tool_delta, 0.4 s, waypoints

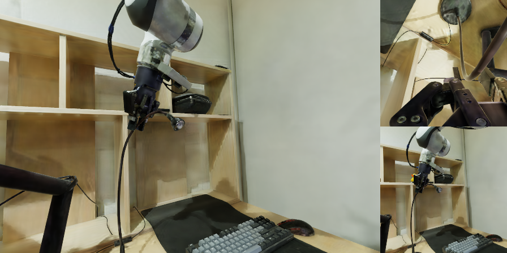R -153 -41 483, -31 94 11, -37 -2 -93, 32. Camera 370, 0 -7 100, 100 5 0

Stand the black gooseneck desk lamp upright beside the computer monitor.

R501499504502498502468
